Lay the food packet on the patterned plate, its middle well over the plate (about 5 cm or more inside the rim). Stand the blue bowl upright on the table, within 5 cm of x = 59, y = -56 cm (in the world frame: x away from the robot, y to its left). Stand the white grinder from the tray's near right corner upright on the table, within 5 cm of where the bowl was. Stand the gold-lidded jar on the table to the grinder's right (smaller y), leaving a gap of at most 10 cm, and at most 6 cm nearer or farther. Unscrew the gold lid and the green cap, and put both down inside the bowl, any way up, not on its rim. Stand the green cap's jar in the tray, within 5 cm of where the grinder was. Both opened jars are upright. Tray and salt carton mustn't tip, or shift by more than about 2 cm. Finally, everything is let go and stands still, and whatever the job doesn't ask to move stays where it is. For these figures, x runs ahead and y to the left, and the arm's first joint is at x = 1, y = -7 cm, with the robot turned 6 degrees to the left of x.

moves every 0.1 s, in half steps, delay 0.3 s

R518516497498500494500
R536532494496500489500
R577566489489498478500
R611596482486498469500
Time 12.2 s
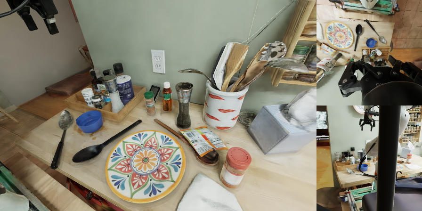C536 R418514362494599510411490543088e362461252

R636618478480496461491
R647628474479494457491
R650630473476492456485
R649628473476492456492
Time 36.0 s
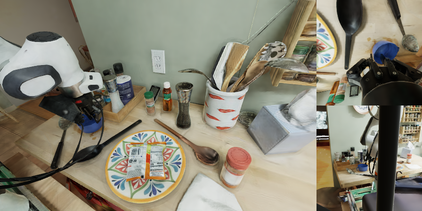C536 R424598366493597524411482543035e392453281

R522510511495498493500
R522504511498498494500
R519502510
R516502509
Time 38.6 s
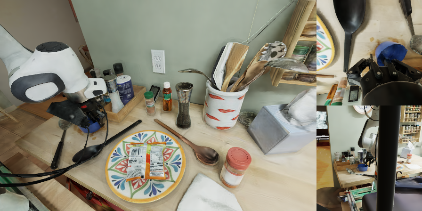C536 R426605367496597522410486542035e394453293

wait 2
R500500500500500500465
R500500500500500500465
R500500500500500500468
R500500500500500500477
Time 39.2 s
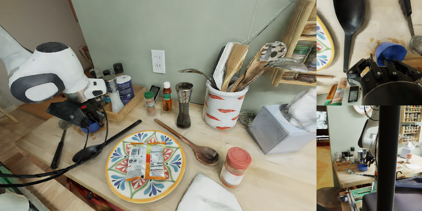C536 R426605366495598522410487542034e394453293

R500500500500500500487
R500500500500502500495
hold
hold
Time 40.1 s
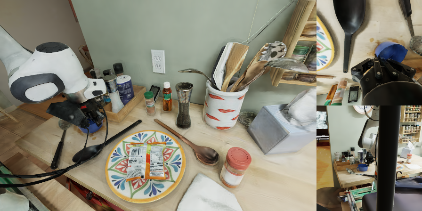C536 R426605366495598521410486542005e394453293

R506458483
R533422463501504502496
R560392450501508504496
R591370442503516503496
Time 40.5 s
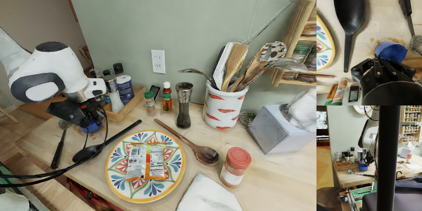C536 R426604366496598521410488542005e393453291

R610360441505520502496
R620362444503522503496
R623368447501522502496
R629380451499520503496
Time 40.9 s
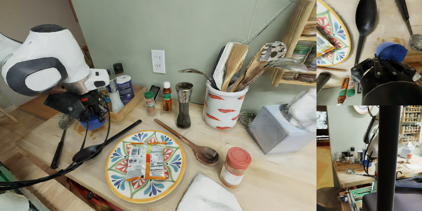C536 R436592359498598521412488546005e388453275

R633390451497518503496
R644404451495516504496
R652414450495514504496
R663430450493514503496
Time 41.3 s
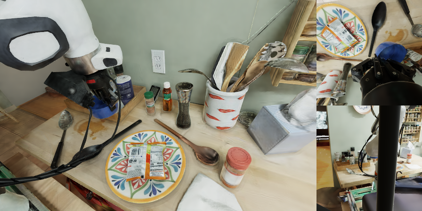C536 R456572351501597524419486557005e381456261

R670446452493514503496
R677466458493512505496
R684482464493512505496
R688500469491510506496
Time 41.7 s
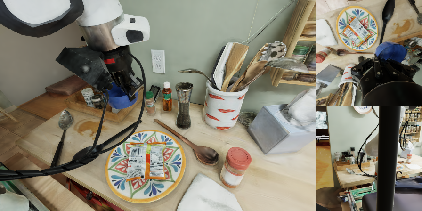C536 R477558341504597525427486567005e382455261

R692514475491510504496
R697532480488510503496
R700548483487508501496
R698572488485508500496
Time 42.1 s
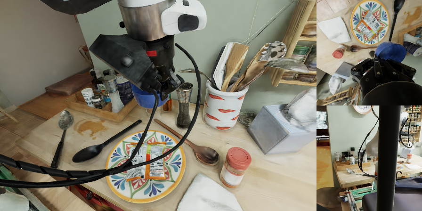C536 R502553331505596527435483574005e391454275

R694596490486506501496
R682624497488508503496
R671642503491508504496
R655660512495508504496
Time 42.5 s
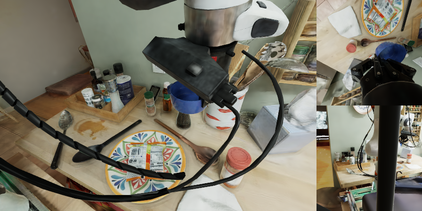C536 R527557324508596525444484581005e407459301

R644670520497508503496
R623670529500508504496
R610666534501508502496
R586640537503508501496
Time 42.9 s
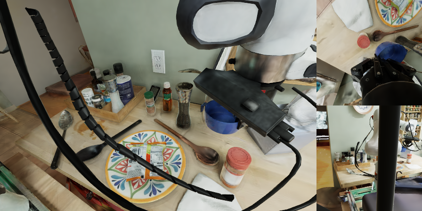C536 R549574319510598520453487587005e427476316

R567616540504506500496
R546586540
R533566539
R524544538
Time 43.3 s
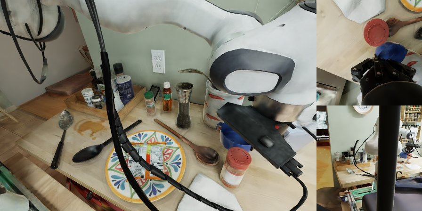C536 R562594318509598517458488590005e441493318

R517532538506498498496
R515526537506498498496
R512524536506498498496
R510526535506496500496
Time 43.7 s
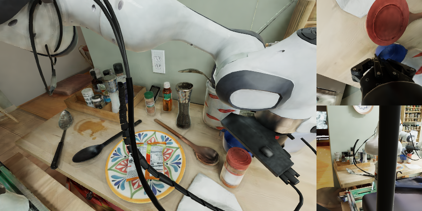C536 R565601319509598517460488591005e445499318

R507526534506496500496
R507526527
R507520517
R507510506
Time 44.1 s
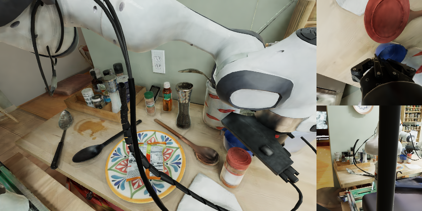C536 R566602320510598518459488591005e446500318

R504502500
hold
R497496499
R496498500
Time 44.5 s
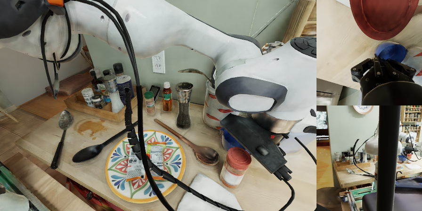C536 R567605323510598519459486590005e447503319

R496498500
R496498501
R496498501
R496498501
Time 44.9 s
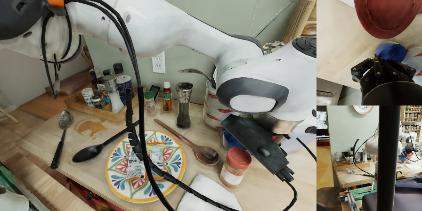C536 R567605323510598519458487590005e447503318

R496498501
R496498500
R496498500
R496498500
R496498500
R496498500
R496498500
R496498500
R496498500500500500520
R496498500500500500520
R496498500500502500518
R496498501500502500509
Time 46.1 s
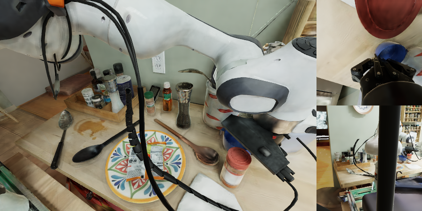C536 R567605323510598519458487590005e447503318

R496498501
hold
hold
hold
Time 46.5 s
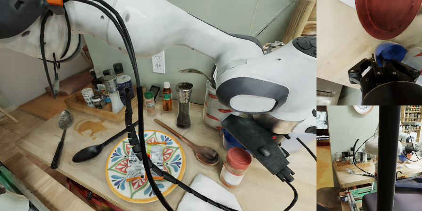C536 R567605323510598520458486590024e447502318

hold
hold
R503500497
R503500497
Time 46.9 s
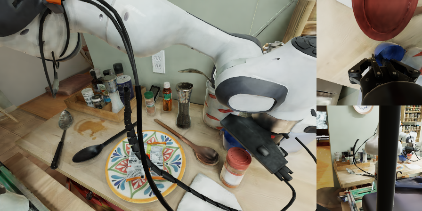C536 R566604323510597520458486590024e447502319

R503500497
hold
hold
hold
hold
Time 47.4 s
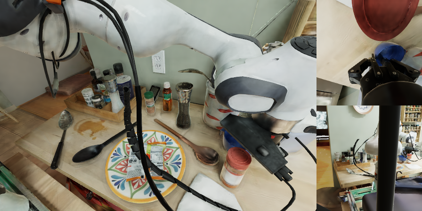C536 R566605323510597520458486590024e446502319

R498478494
R496454491
R468412495496496501500
R436378502495494504500
R389368523494490507506
R351372542495488509506
R323394558496486510512
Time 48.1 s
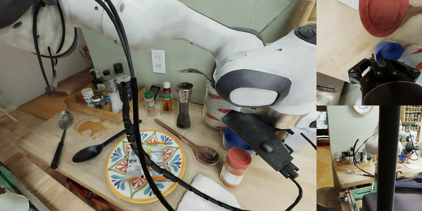C536 R567598322512598519458488590024e444498319

R307414566494486511507
R304430569495486509511
R306440569494488507506
R308444570495488504510
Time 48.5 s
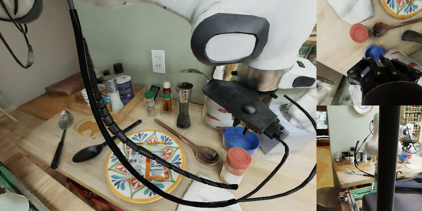C536 R551580328509598515452491587034e430481321

R311442571497488503506
R317440575499488503511
R320438578499488503506
R325438580501488502511
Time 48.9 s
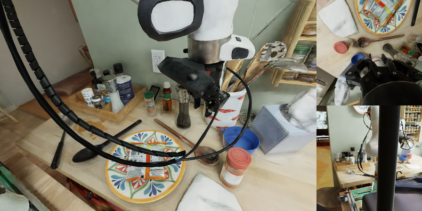C536 R525572340505599510447494584046e410465316

R330436582503490501506
R336438587503490501513
R341438587501492502508
R346440589496492501514
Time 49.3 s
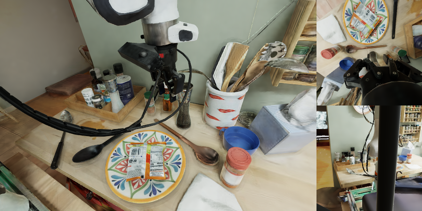C536 R499565353503600506441497581057e398455299

R352444589494492500507
R360450592491492499516
R365458593489490500509
R381476584487492501512
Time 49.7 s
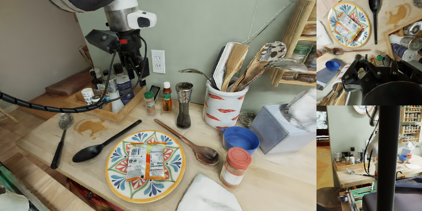C536 R473558369501600507436495576072e393453285

R395490578487492499500
R434504556489496500500
R468518539491500499500
R497516520491504499500
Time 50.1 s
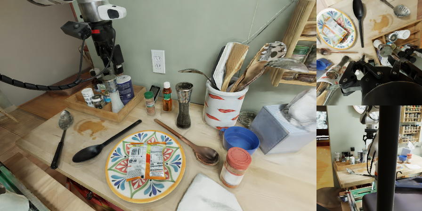C536 R449554384499600505430496572087e390452283

R513508512494504500500
R517498510497506499500
R518492512
R518490512
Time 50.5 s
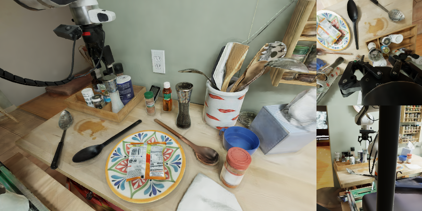C536 R441557389499600501428499569089e389452286

R518490512
R517492510
R516496507
R510500503
